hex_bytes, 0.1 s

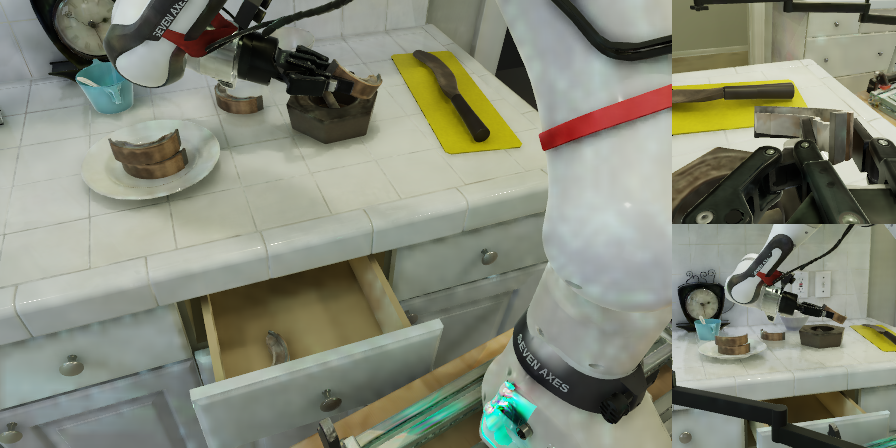R 20 387 739, 97 24 -4, -3 -6 -100, 29. Camera 714, 1 69 73, 100 -1 0

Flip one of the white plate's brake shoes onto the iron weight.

7A280180D800800800FF5
